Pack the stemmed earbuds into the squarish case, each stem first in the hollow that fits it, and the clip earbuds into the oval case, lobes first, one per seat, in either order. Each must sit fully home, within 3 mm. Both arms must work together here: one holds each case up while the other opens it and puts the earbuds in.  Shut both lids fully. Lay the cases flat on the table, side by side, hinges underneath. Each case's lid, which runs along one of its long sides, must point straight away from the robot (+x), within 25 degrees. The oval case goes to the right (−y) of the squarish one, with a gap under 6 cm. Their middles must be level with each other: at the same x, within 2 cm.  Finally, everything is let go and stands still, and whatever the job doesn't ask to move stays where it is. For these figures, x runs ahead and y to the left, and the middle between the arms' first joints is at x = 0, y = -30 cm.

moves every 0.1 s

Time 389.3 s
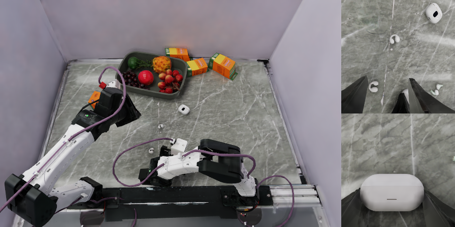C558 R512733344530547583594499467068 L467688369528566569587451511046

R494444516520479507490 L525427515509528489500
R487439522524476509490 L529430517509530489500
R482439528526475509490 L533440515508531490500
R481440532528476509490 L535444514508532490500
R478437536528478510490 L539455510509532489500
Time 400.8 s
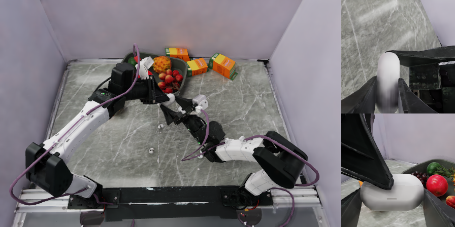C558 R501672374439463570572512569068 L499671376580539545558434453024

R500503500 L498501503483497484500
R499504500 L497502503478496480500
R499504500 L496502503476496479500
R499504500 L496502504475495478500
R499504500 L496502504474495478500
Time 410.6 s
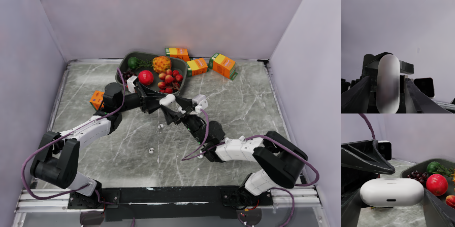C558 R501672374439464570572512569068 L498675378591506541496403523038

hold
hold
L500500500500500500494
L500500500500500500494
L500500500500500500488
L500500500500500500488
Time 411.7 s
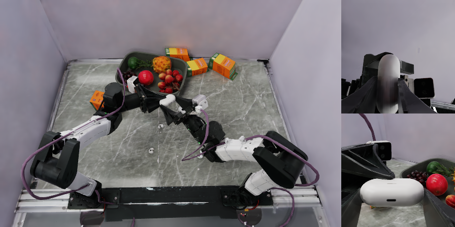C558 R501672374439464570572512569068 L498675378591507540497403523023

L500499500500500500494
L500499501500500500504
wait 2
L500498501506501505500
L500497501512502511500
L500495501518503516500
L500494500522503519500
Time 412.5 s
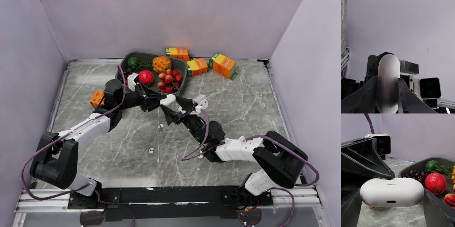C558 R501672374440465571572513568068 L498675378591511539506401516023

L499494499524503520500
L499494498524504521500
L499494498525504521500
L500494498525504522500
L500494497525504522500
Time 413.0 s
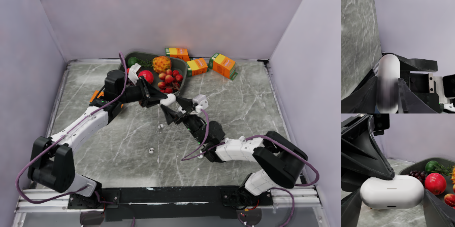C558 R501672374440464571573513568068 L498673378589523540529405490023

L500495497525504522500
L500495496525504522500
L500496496524504521500
L500496496524504522500
L500497496523504522500
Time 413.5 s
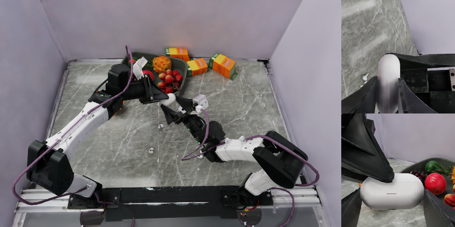C558 R501672374440464571573513568068 L499672378584534543550421464023

L500498496519504518500
L499499497514503513500
L499500497508502508500
L499499497505502505500
R500498500 L499498498503501503500
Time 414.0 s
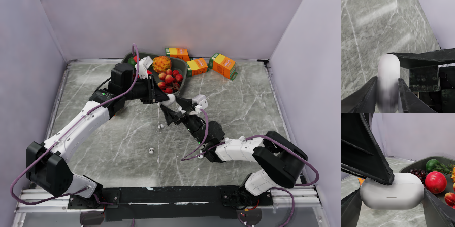C558 R501673374439465571572513568068 L499672378580538546558434453023

R500497500 L499498498
R501497500 L499498498
R501497500 L499497498
R501497500 L500498498
R501497500 L500498499
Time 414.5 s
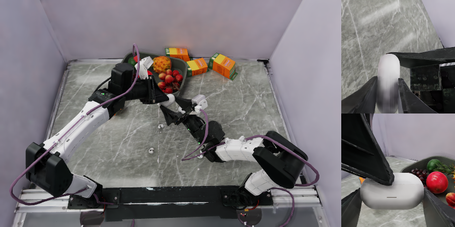C558 R501673374438465571572512569068 L499672377580539546560435452023

R501497501 L500498499
R502497501 L500498499
R502497501 L501498500
R501497501 L501498500
R501497501 L501498500
R501498501
R501498501
R501498501 L500499500500500499522
R501498501 L500499500500500499522
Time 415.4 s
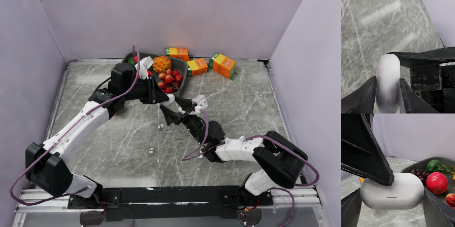C558 R501673374438465570572512569068 L499671377580539546560436452035

L500499500500500499518
hold
hold
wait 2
L499499502
L498497503
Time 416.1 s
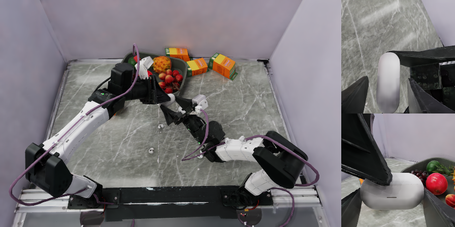C558 R501672374439465571572512569068 L499671377580539546559436451044

L498498504
L498498504
L499498503
L499498503
L499498504
L499498503
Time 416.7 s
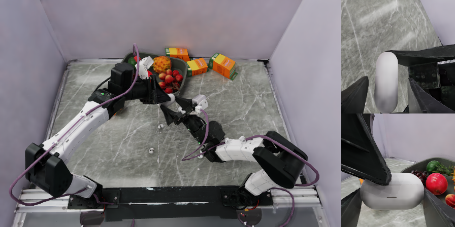C558 R501672374439465571572512569068 L499670377580538545558436451044

L499499503
L499501503
L499502502
L499502502
L500503501
L500503501
L500503501
L500503501
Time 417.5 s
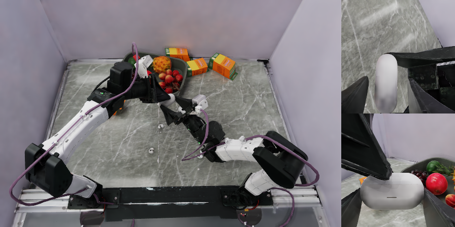C558 R501672374439465571572512569068 L499670377580538546559436451044

L500503501
hold
hold
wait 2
L499499500497500498500
L498498502495500496500
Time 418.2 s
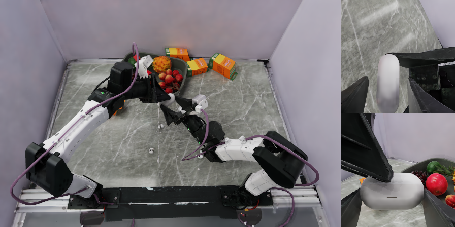C558 R501672374439464570572512569068 L498670378580538545558435452044

L499498502495500496500
L500499501496500497500
L502498499
L502497498
L501497499
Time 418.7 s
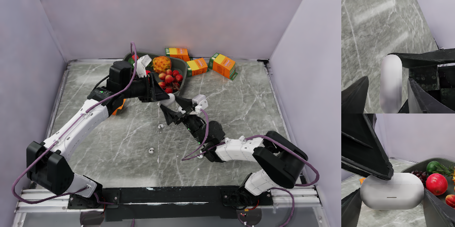C558 R501672374439464570572512569068 L498671378581538544557432455044

L501497499
L501497499
L501497500
L501498500
hold
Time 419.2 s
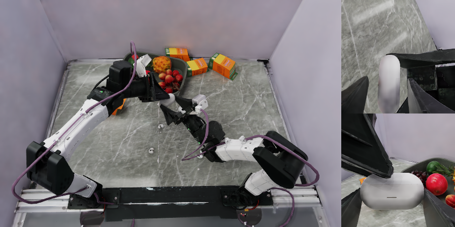C558 R501672374439464570572512569068 L498670378581538544557431455044

hold
hold
L500500499501500500494
L500500499501500500494
L500500500501500500488
L500500500501500500488
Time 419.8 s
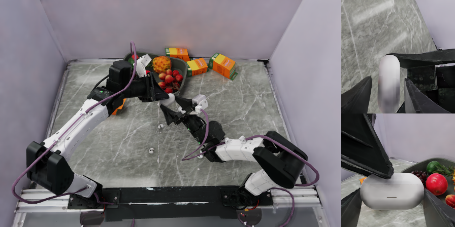C558 R501672374439464570572512569068 L498670378581538544557431455034

L500500500501500500488
L500500500501500500488
L500500500500500500488
L499501500500499500488
L499501500500499500488
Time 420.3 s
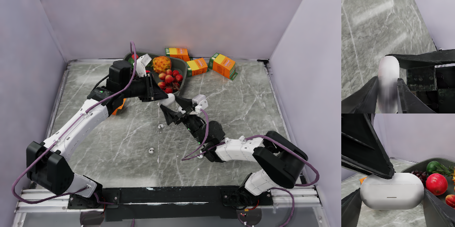C558 R501672374439464570572512569068 L498670378581537544556431454022

L499501500500500500494
L499501500500500500494
L499501500500500500494
L500501499500500500504
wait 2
L499501500494499494500
L497502501488498489500
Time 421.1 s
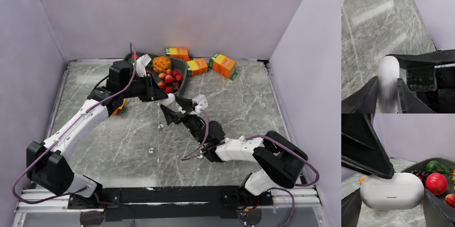C558 R501672374439465571572512568068 L498670378582536544555430456022

L497502502482497483500
L497501502479497481500
L497501502478497480500
R501498500 L498500502477497479500
R501498500 L498501502476497479500
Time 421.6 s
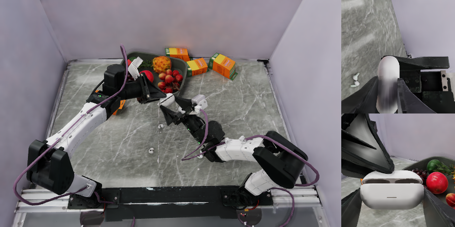C558 R501673374438465570572512569068 L497671379587527542540412475022

R501498500 L498501502476497478500
L499501502476497478500
L499501502476498478500
L500502502476498478500
L500502502476499478500
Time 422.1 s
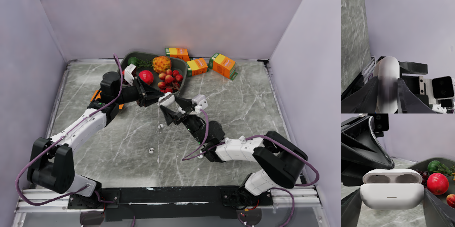C558 R500672374438465570571512569068 L495672380589515543516401501022

L500503502476499478500
L501503502476499478500
L501503502476499478500
L501503501477499478500
L501502501482500482500
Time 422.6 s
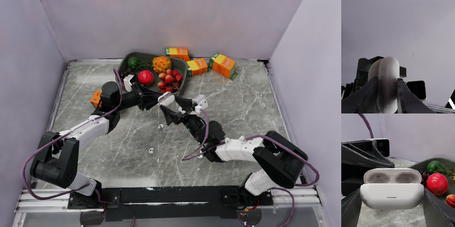C558 R501672374438464570571512569068 L495674380590504544491404527022

L500501502487500487500
L500500503492500492500
L501499503495500496500
R500502500 L501500503497500498523
R500503501 L501502503498500499523
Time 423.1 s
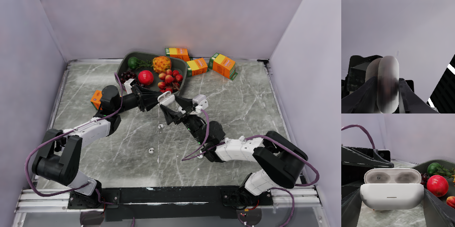C558 R501671374439463570572513568068 L495673380590499544483407534034

R500504500 L501502503498500499519
R499504499 L501504503
R498504498 L501505503
R498504498 L501505502
R498503499 L501503501
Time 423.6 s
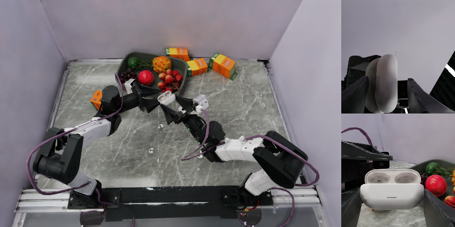C558 R501672374440463571572513568068 L495674381590499544482408535044

R498503499
R499503499
R499502499
R499502499
hold
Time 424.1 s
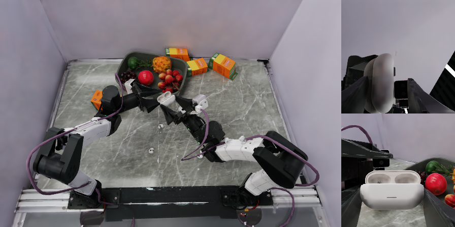C558 R501672374439464571572513568068 L495674381590499544482408535044

hold
hold
hold
hold
hold
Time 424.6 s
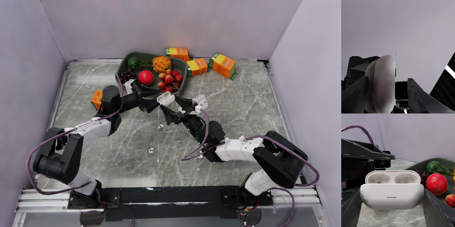C558 R501672374439464571572512568068 L495674381590500544482408536044

hold
L485502502
L471505504
L462509504499501504500
L458513504498502509500
R509495494 L468518498495505516500
R517489487 L477517493494508522500
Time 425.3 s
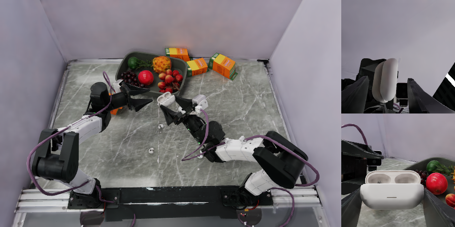C558 R501673373439465571572512568068 L482680385589510545489410541044

R523494483 L486514492495509525500
R524498481 L490519490493509527500
R515506489 L494531488490509528500
R507510496 L496540488487508529500
R502501500 L499548491486506530500
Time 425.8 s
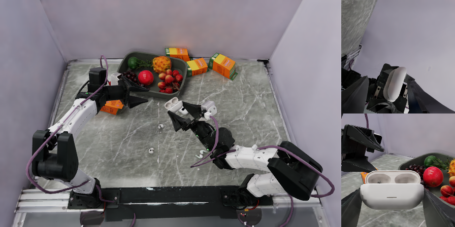C558 R508673368438466571572512568068 L479683386585538537519413546044

R501496500 L501551492486506530500
R501496500 L506550490487506531500
R501496500 L507546491489506531500
R501496500 L507544492490506531500
R501496500 L507543493490506530500
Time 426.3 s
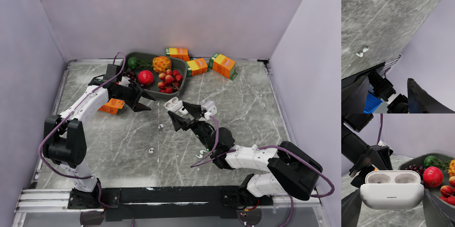C558 R508673368438466571572512568068 L484698386569569523549432555044

R501496500 L506544494490505530500
R501497500 L505544494490505531500
R501497500 L503543493490504531500
R500498500 L502541494490504531500
L499540493490504531500
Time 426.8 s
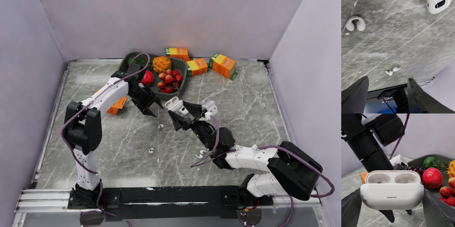C558 R508673368439465571572512568068 L490713386544589510571459557044

L497537493490504529500
L494528491491503524500
L491523490492502521500
L489518490493502519500
L490515492494501517500
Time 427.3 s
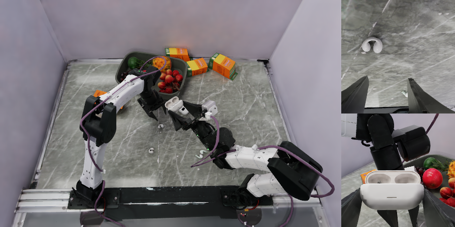C558 R508673368439465571572512568068 L491723386522598502581481556044

L492514492494502515500
L492513491494501514500
L492508491495501510500
L493507491495500510500
L493507491495500510500
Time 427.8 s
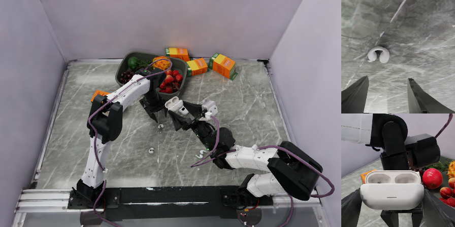C558 R508673368439465571572512568068 L491727386512599498583491554044

L494508492495500511500
L494509491495500510500
L493506490495500508500
L492502491496499506500
L493499493497499505500
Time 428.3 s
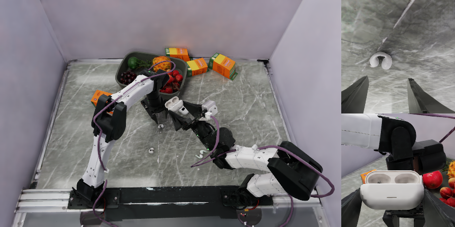C558 R508673368439465571572512568068 L491730386506600496584497553044

L494499493498499505500
L494499494498499504500
L495500494498499504500
L496499495498500503500
L498500497
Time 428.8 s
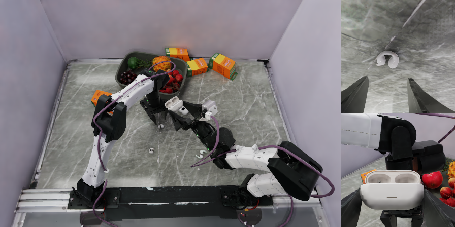C558 R508673368439465571572512568068 L489729384503600494584501554044

hold
hold
hold
hold
hold
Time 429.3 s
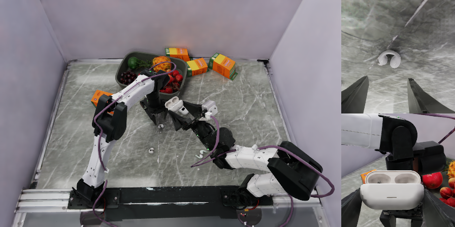C558 R508673368439465571572512568068 L489729384502600493584502554044

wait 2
L501507500
L501513499
L501517498
L500521497
L500518497
L501516499
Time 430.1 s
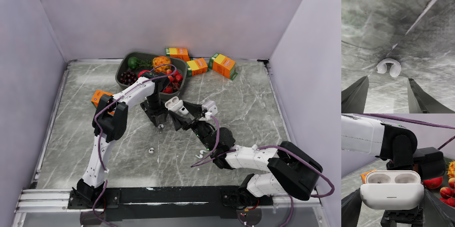C558 R508673368439465571572512568068 L490733384502600494584502554044

L501515499
L500517498
L499518497
L499516496
L499513497
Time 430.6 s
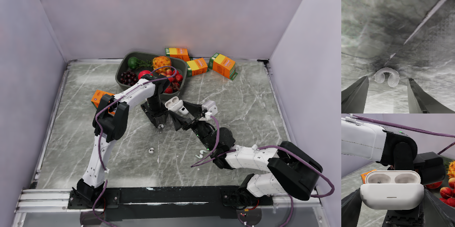C558 R508673368439465571572512568068 L490736384502600494584501554044

L499510497
L499508497
L499508497
L499508496
L499508496
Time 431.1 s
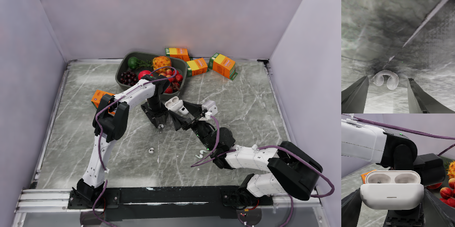C558 R508672368439464571572512568068 L490737384502600494584501554044

L499507497
L499504498
hold
hold
hold
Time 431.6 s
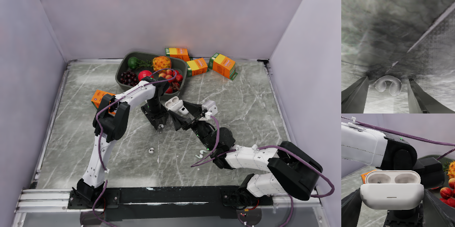C558 R508672368439464571572512568068 L490739383502600493584502554044

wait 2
L500499500500500499494
L500499500500500499494
L500499500500500499488
L500498500500500500488
L499498500500500500488
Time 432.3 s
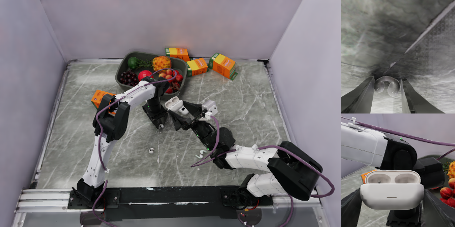C558 R508672368439464571572512568068 L490739383503600494584501554029

L499498499500500500488
L499498500500500500488
L499498499500500500488
L499498499500500500494
L499498500500500500494
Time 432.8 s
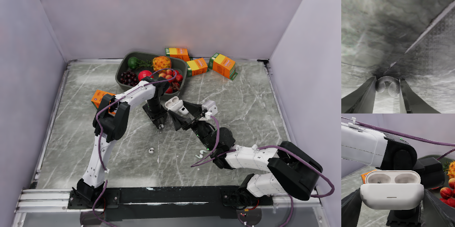C558 R508672368439464571572512568068 L490739383503600494584501554027

L499499499500500500494
L499498500500500500504
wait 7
L498486501501500501500
L497473503
L491461510507499503500
L488450519514499504500
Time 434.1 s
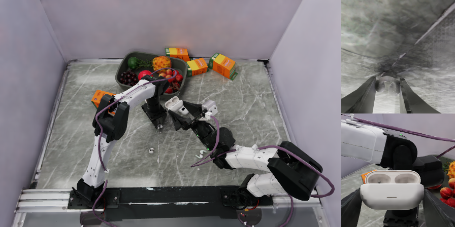C558 R508672368439464571572512568068 L488735382499600492584505554027

L484445524518499506500
L479445526519499507500
L475449528518498507500
L470454526516497508500
L475465522512498507500
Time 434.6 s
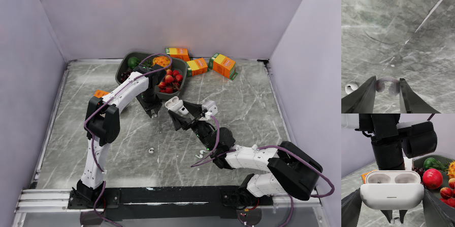C558 R508672368439464571572512568068 L481719388492599509583502556027

L474464520512498507500
L473462519513499507500
L469457518514499507500
L474460518513499505500
R500495501 L472457518514499505500
